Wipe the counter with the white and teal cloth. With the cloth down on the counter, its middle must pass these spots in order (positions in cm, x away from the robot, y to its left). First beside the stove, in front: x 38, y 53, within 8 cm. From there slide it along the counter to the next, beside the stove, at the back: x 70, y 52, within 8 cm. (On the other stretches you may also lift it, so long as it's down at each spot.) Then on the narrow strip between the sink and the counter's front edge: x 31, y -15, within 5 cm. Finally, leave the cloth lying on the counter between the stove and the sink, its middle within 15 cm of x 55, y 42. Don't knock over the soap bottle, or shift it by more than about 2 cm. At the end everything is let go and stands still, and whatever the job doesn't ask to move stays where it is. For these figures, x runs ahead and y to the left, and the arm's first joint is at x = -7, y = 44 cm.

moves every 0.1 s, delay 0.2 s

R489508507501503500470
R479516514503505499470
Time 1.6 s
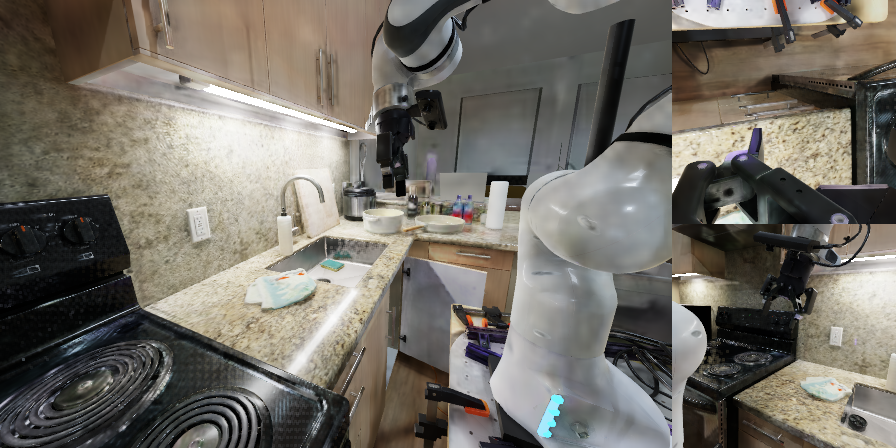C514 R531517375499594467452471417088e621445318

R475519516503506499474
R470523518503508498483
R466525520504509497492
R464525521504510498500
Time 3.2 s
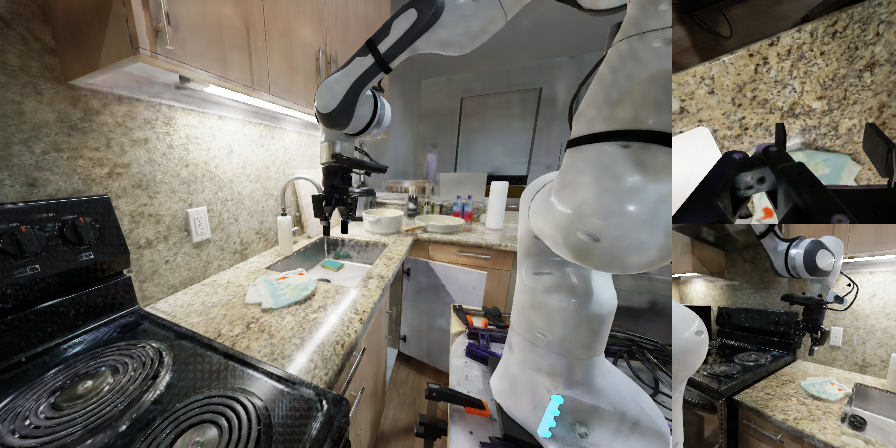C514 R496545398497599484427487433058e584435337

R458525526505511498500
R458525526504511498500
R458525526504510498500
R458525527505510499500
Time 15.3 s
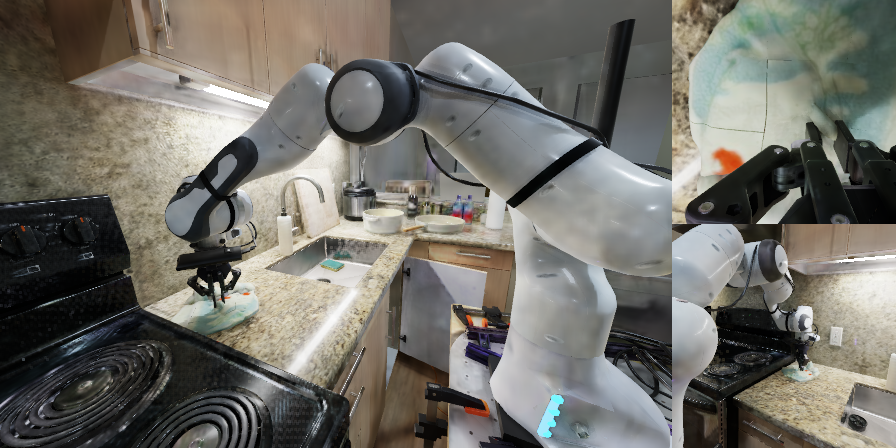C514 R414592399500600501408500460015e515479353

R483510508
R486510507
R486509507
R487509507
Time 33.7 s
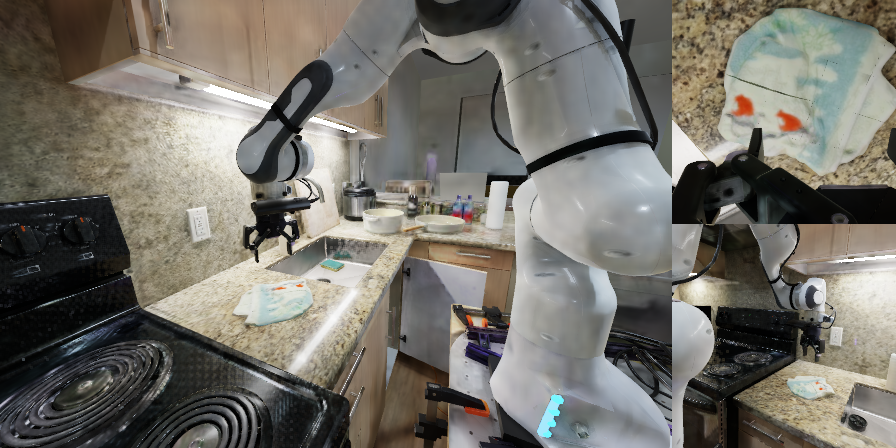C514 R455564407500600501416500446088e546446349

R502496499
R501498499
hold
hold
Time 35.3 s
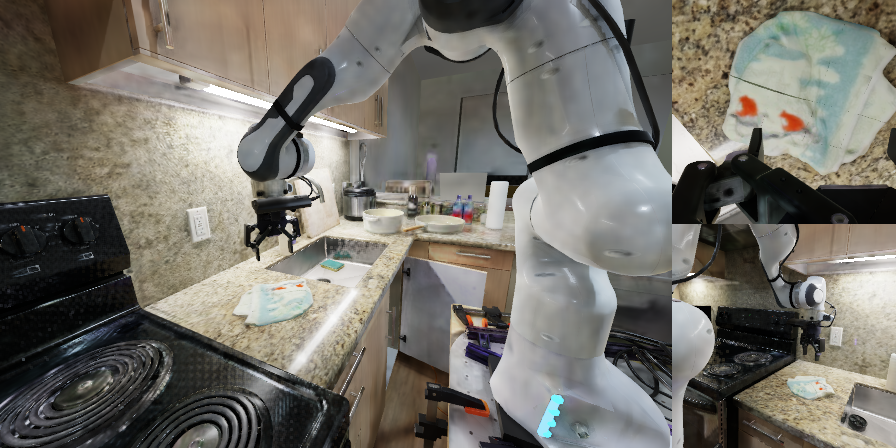C514 R456563406500600501416501447088e547446349

hold
hold
hold
hold
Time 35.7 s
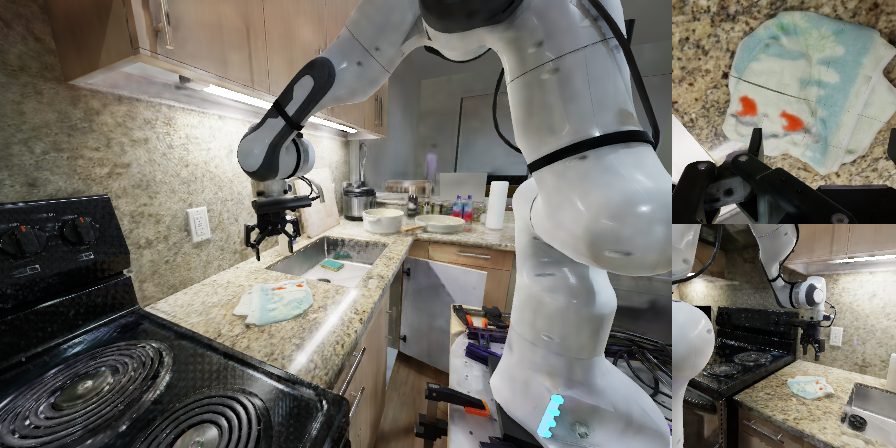C514 R456563406500600501416501447088e547446349

done
